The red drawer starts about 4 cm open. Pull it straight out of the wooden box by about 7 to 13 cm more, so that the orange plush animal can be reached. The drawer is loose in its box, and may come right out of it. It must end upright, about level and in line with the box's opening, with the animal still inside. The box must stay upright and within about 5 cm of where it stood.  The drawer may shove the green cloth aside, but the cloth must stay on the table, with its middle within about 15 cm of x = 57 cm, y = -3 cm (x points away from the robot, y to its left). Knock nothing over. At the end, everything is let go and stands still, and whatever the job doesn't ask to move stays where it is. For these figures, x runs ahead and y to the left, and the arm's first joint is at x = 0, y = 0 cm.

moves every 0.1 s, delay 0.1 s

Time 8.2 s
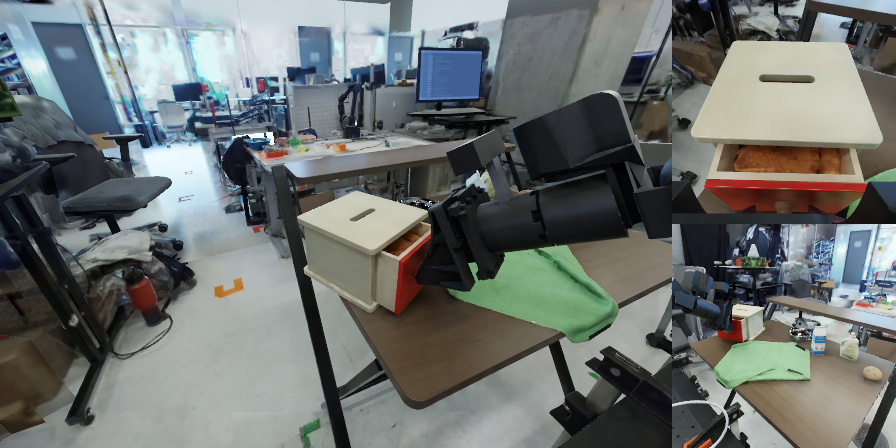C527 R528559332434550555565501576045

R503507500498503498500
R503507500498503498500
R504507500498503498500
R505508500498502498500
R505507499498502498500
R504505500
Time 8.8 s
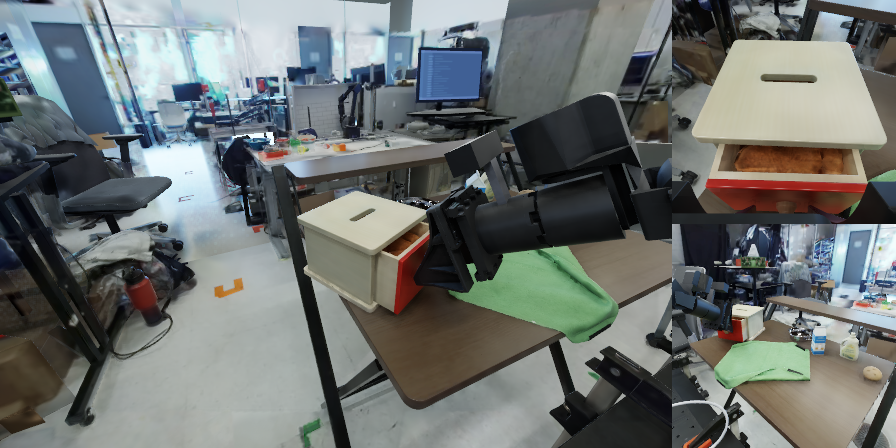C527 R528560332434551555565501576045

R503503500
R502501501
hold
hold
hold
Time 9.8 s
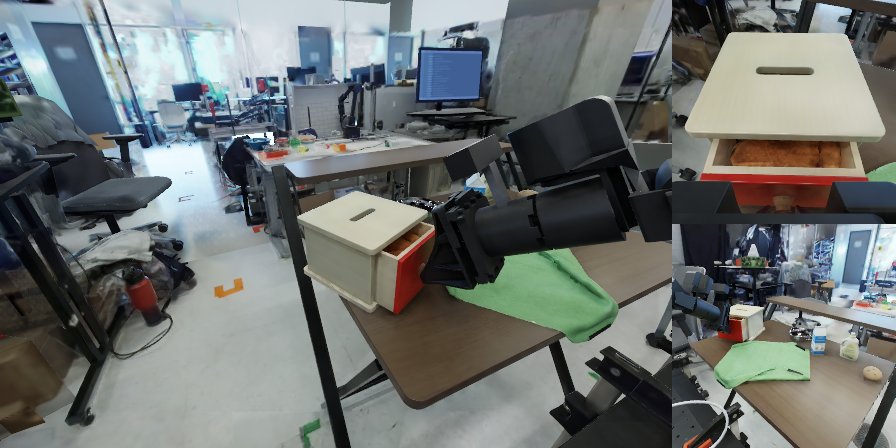C527 R528561332435552556566501575020

R500500500500500500481
R500500500500500500481
R501497499
R503494498
R504493497
R505493495
R507495494
R508497493
R508498493
R508497493
R508497493
R508497493
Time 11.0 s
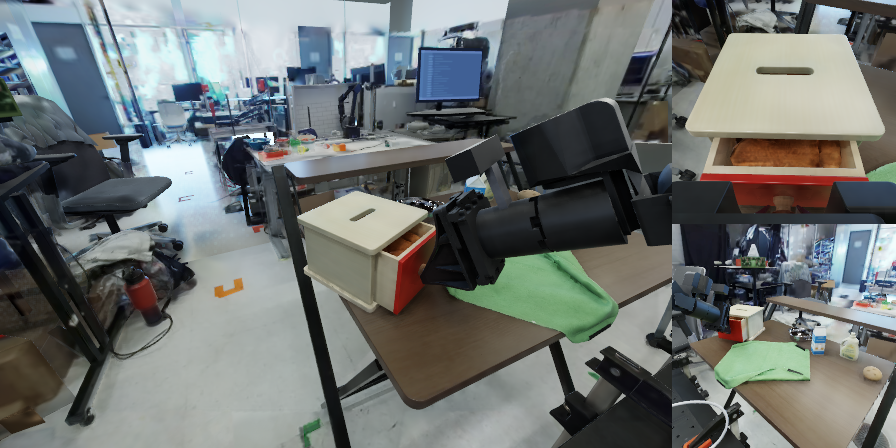C527 R528561332435551556566501575020

R508497493
R508497493
R507497494
R505497497
R503496499
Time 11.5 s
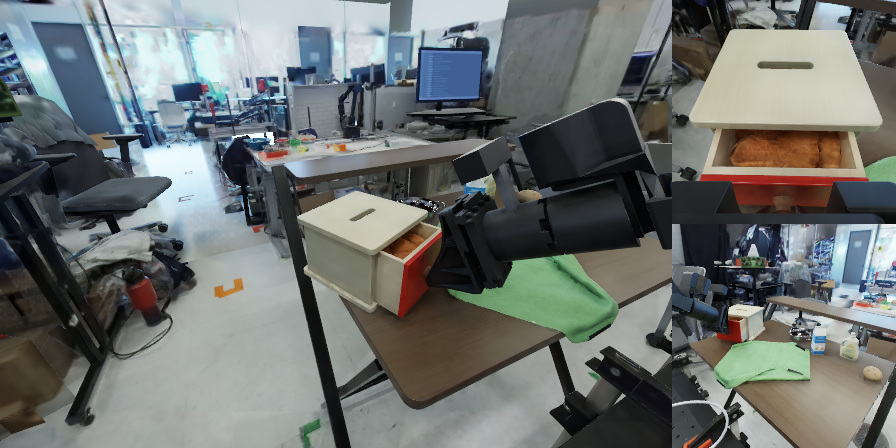C527 R530561330435552556566501575020

R501497500
R500497500
R500497500
R500497501
R499497501
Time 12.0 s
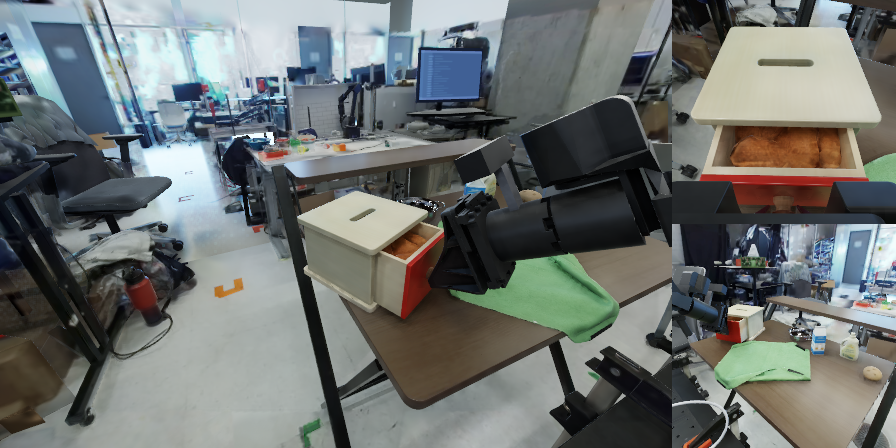C527 R531561330436553555566501575020

R499497501
R498498501
R498498501
R498497501
R499497501
R499498501
R499498501
R499498501
R499498501
R499498501
R499498501
R503498498
R507499494
R513500489
R516501486
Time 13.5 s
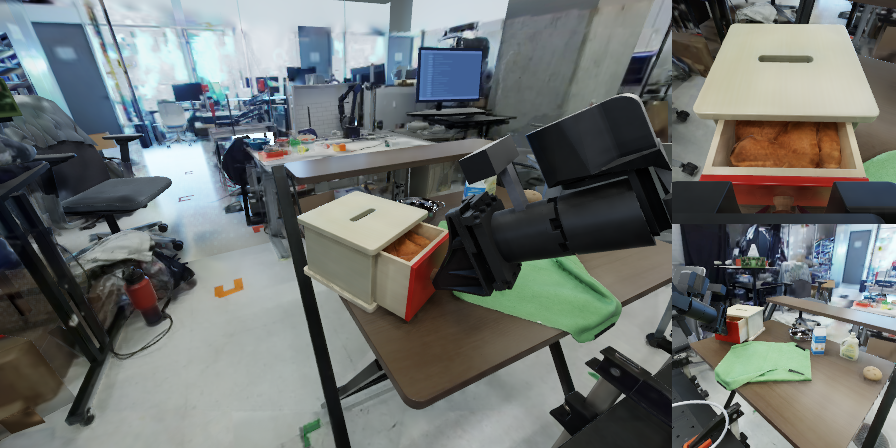C527 R533561327436554555566501575020

R517501485
R517501484502500502490
R517501485502499502490
R517501486502499503490
R510499493502499503490
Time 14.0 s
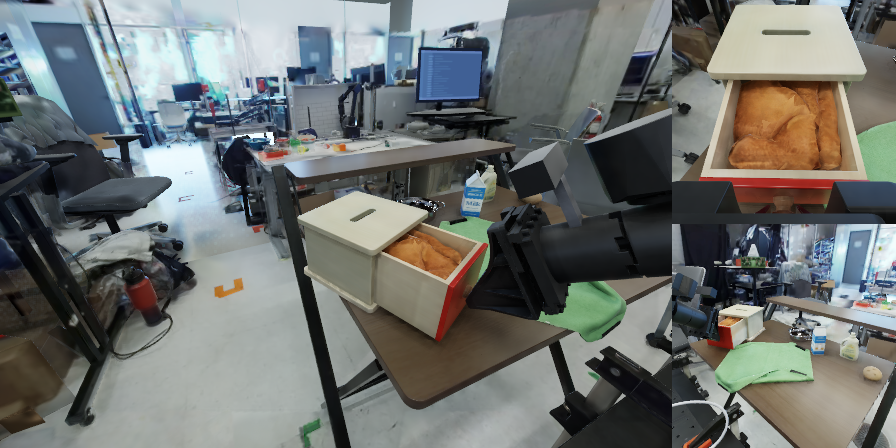C527 R541562319437555555566501575020

R508499494503499503490
R507498495503499503490
R508498494503499503490
R505497497502499503490
R504497499502499503490
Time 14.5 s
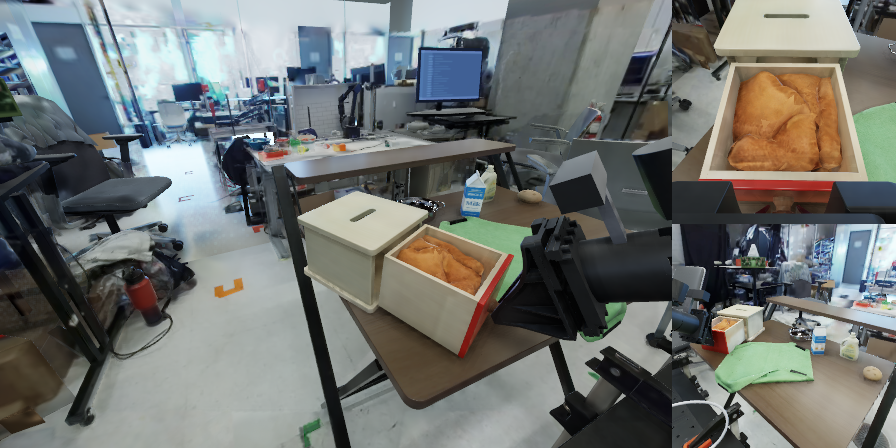C527 R546563315437555555566501575020

R503498500502499503490
R504498499502499503490
R504499500502499503490
R504500500502499503490
R504501500502499503490
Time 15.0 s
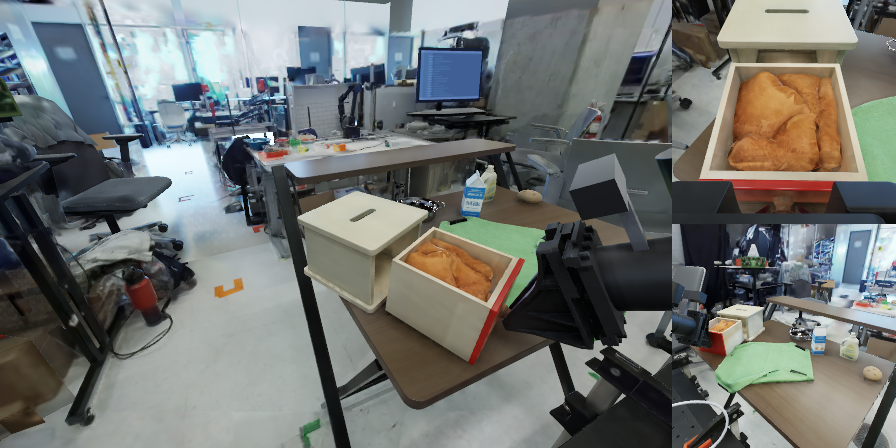C527 R548564313437554555566501575020

R503501501502499503490
R501501502
R500500503
R500500503
R500500503
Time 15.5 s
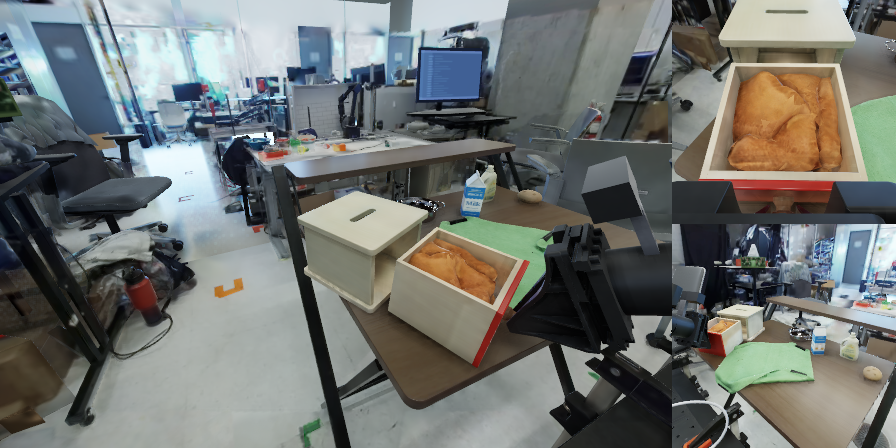C527 R548564313436553556566501575020

R500501503
R500500503
R500500503
R499500502
R498500502
R498501501
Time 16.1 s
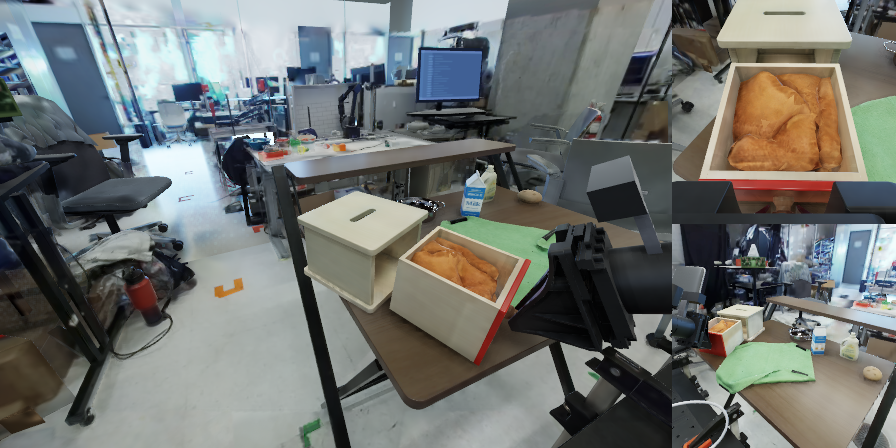C527 R549563313435552556566502575020

R498500501
R498501501
R498501501
R498501501
R498501500
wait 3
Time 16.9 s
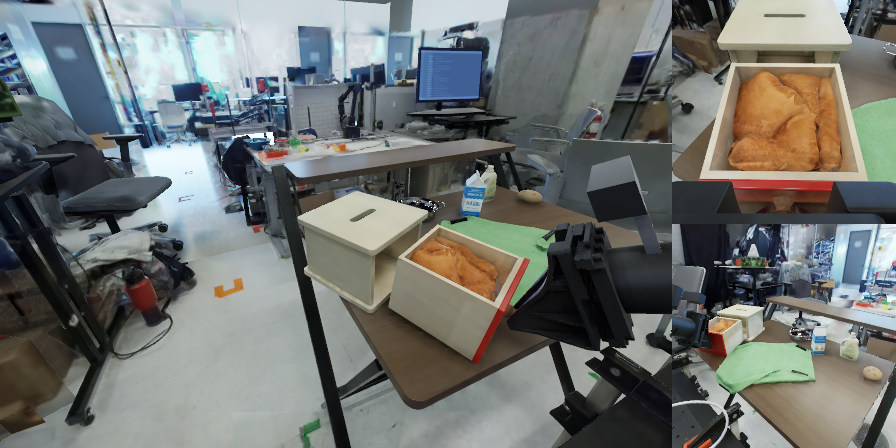C527 R549563314435551556566501575020

R499500500500500500540
R499499499500500500540
R501498499500500499540
R504501496498500498531
R509496491498500498511
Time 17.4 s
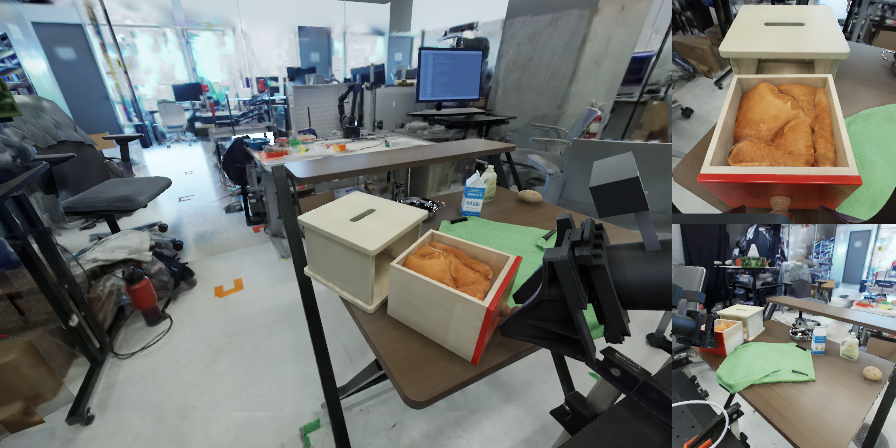C527 R548562314434549557566501575067

R514490486498500498507
R521480480498500498500
R525468477
R525463478
R526468478497500497500
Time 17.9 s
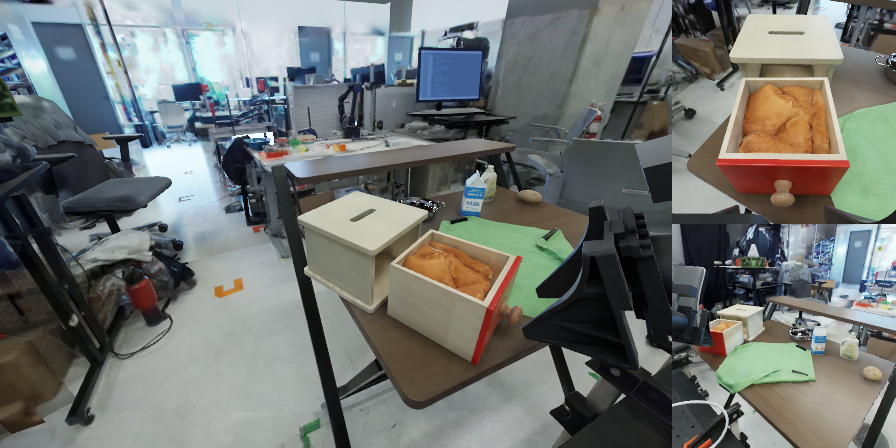C527 R552553310433546558565501576074

R522487482494501495500
R519506483492501493500
R517518485491500492500
R516519486492500492500
R514515488493501493500
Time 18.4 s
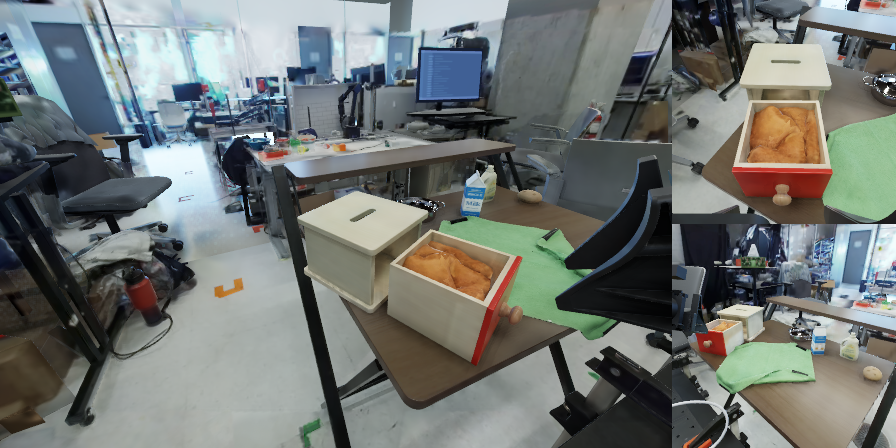C527 R554546308432545558565501576074

R513513489494501494500
R512511490494501495500
R509507493496501496500
R506502497498501498500
R502500499
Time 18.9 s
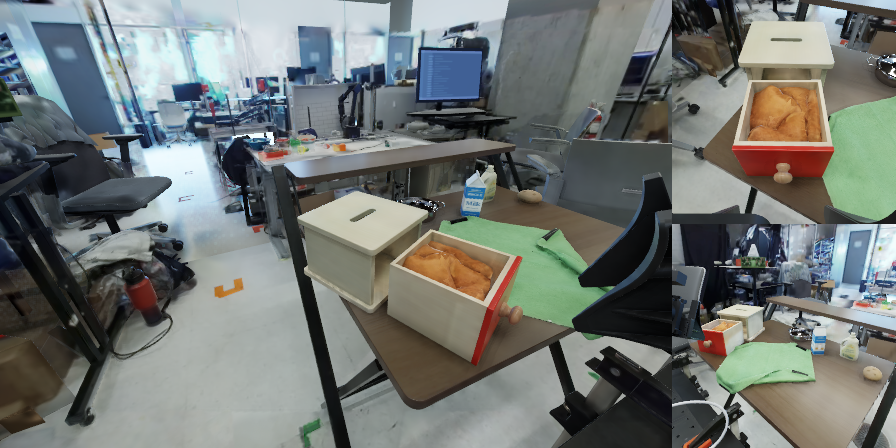C527 R557550305435551556566501576074

hold
hold
hold
hold
hold
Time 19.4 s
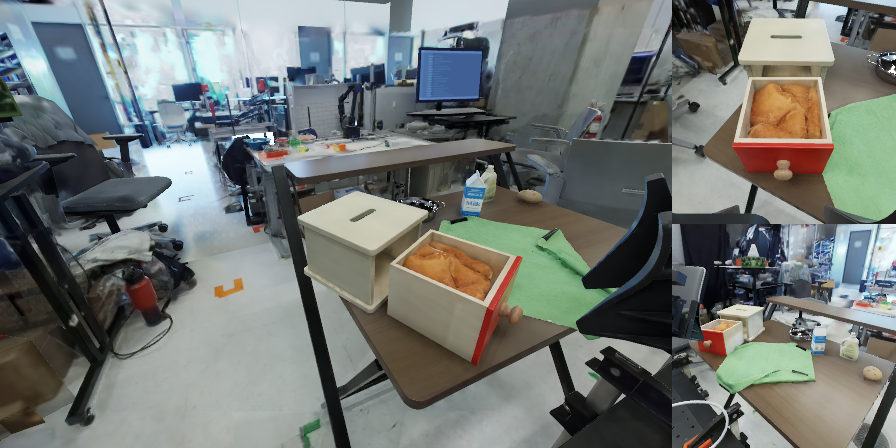C527 R557550305435552555566501576074

hold
hold
hold
hold
hold
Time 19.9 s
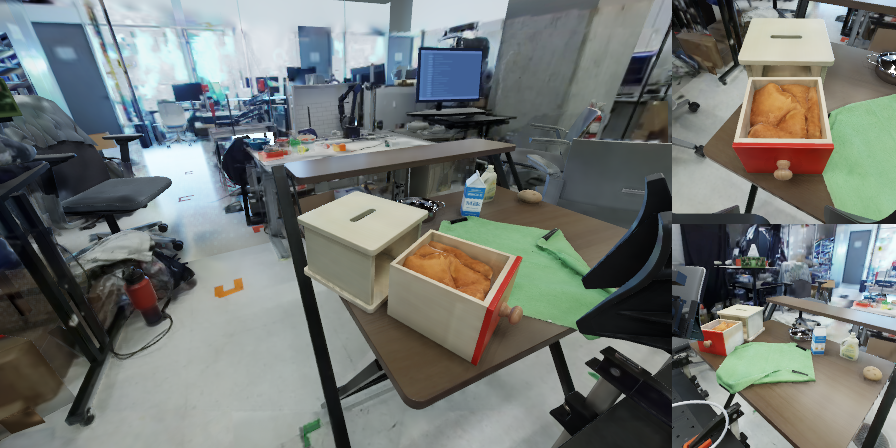C527 R557550305435552555566501576074

hold
hold
hold
hold
hold
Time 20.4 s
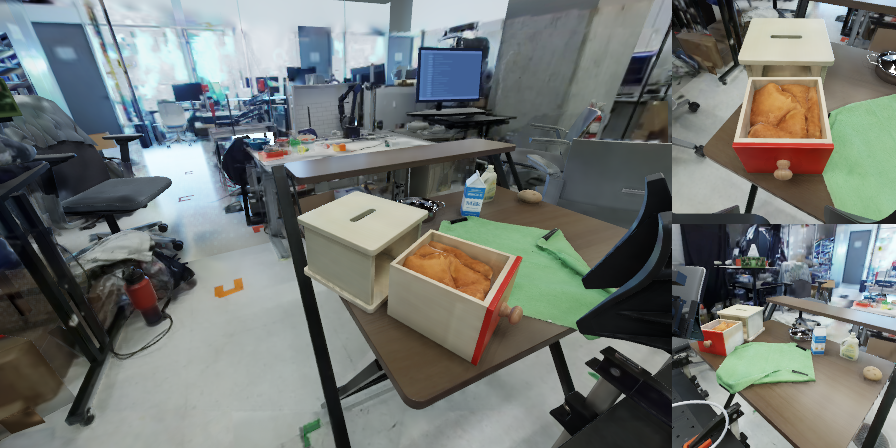C527 R557550305435552555566501576074

done
